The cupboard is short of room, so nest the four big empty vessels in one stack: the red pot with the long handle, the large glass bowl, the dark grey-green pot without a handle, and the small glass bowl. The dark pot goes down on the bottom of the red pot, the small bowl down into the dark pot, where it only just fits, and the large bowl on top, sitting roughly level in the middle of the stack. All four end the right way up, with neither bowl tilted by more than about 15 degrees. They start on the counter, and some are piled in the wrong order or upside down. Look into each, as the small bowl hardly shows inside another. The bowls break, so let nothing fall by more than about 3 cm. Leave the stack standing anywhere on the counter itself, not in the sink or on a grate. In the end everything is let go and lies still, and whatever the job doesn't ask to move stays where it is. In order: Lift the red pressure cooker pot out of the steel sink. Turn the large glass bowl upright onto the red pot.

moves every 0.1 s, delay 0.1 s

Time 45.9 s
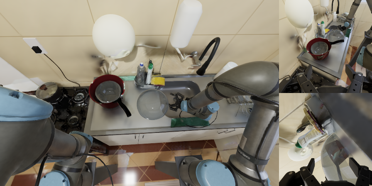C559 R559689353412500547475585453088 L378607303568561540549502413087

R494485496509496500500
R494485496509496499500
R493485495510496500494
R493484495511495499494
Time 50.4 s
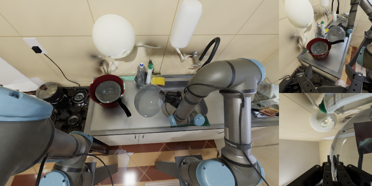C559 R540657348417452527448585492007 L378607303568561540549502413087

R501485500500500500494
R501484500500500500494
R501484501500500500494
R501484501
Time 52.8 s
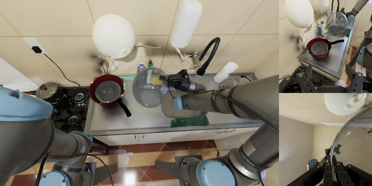C559 R530613342408461500461591512006 L378607303568561540549502413087

R498501499
R498501499
R498501499
R498501499
R498501499
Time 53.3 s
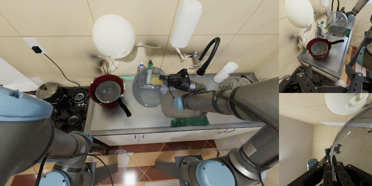C559 R530613342408461500462592512006 L378607303568561540549502413087

hold
R496500499500499499494
R488500497501497496494
R477499494503493491494
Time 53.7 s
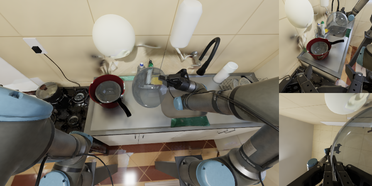C559 R528613342407463499463592511006 L378607303568561540549502413087

R466498491506490486494
R458497487507487482494
R454496482509485480494
R453494477511483477494
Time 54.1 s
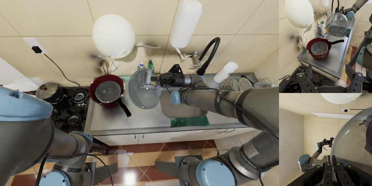C559 R514613337403484482481597515006 L378607303568561540549502413087

R457492473512483475494
R462489470514483473494
R470487469516484473494
R479483469518484474494
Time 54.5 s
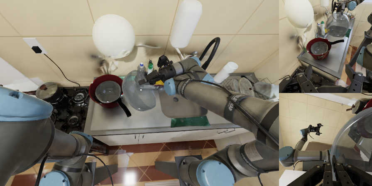C559 R499610327410521462509595530006 L378607303568561540549502413087

R489480470518486475495
R497476472518487476495
R504475475518490478495
R510474478517491481495
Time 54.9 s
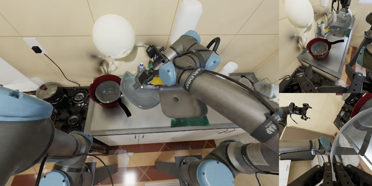C559 R497602317429556457530579554006 L378607303568561540549502413087

R514475482516493484495
R514477486514494487495
R512482490511496490495
R508489494506498494495
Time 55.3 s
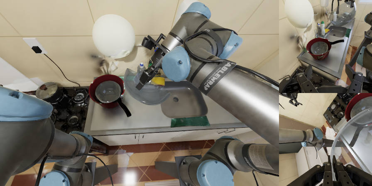C559 R502594311445575464538562569006 L378607303568561540549502413087

R503495498502499498495
R501498500
hold
hold
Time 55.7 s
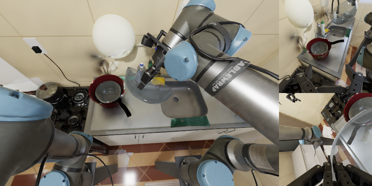C559 R503593310446576464538560570006 L378607303568561540549502413087

hold
R497504503502499499495
R488519510508494498495
R474540520515487496495
R460560527521480494495
R448574531526475492495
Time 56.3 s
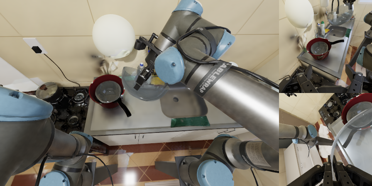C559 R495605317454584470530546583006 L378607303568561540549502413087

R440581531529472492495
R434582529531471493495
R433577523530471493495
R436569516528473494495
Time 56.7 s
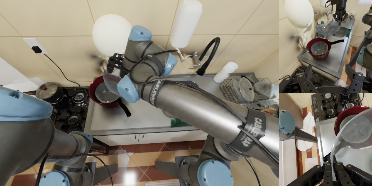C559 R472634328470595492499509600006 L378607303568561540549502413087

R445557510524477494495
R457544505519483496495
R472527502513489497495
R488512500506495499495
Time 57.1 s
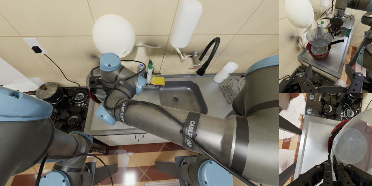C559 R454651331476597510475484596006 L378607303568561540549502413087

R497503500
hold
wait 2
R499505502
R498509504
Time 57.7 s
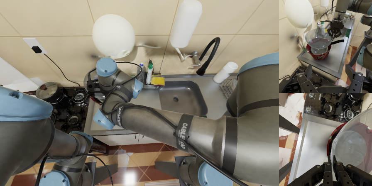C559 R454652331476596511474483595006 L378607303568561540549502413087

R497513505
R498513506
R499509505
R499508505
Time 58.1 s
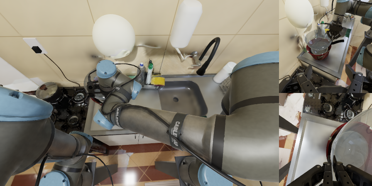C559 R452656332476596511474483595006 L378607303568561540549502413087

R499508504
R499508505
R499507505
R499508505
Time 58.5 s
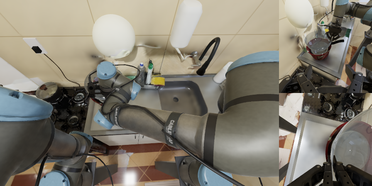C559 R452659333476597511473483595006 L378607303568561540549502413087

R498507504
R499505504
R500504503
R500505503
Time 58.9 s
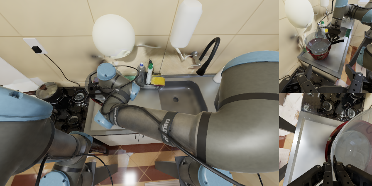C559 R451661334476597511473483595006 L378607303568561540549502413087

R500505503
R500506503
R501504503
R501504502
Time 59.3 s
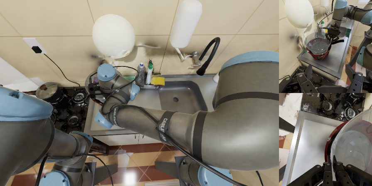C559 R451663334476596511473483595006 L378607303568561540549502413087

R501503502
R501504502
R501504502
R502504502
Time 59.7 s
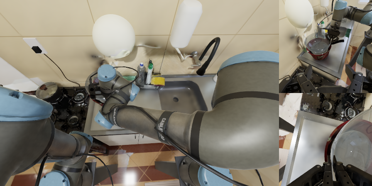C559 R450664334476596511474483595006 L378607303568561540549502413087

R502504501
R502503501
R501503501
R501503501
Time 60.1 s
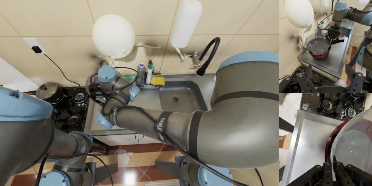C559 R451665334476596511474483595006 L378607303568561540549502413087

R501503502
R501503501
R501503501
R501503501
